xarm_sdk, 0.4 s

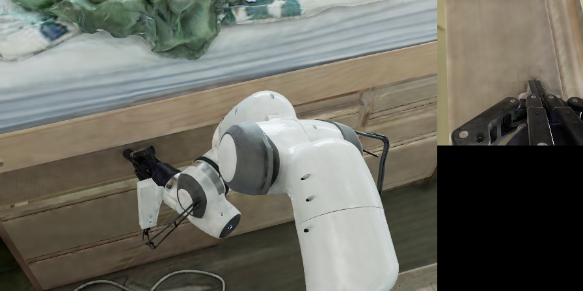R 707 323 -413, 74 67 -11, 22 -7 97, 0. Camera -148 201 661, 62 -7 -78, -12 -99 0
arm.set_servo_cartesian([707.4, 323.4, -412.6, 96.6, -11.5, 130.9])
arm.set_gripper_position(0)

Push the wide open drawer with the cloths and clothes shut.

arm.set_servo_cartesian([729.6, 323.4, -409.4, 94.2, -10.3, 129.5])
